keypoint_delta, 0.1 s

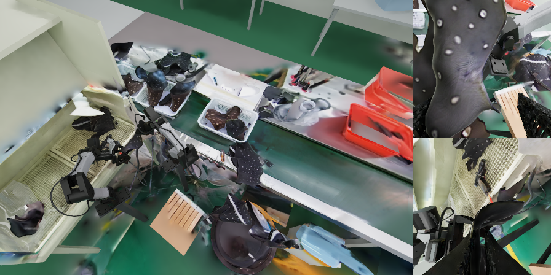R -419 1027 639, -80 60 0, 59 79 15, 14. L -487 1094 528, 83 46 33, 49 -31 -81, 94. Camera 1315, 0 86 51, 100 0 0

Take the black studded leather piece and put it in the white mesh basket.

R501501498510513499494491494 L497500501502502501492506504
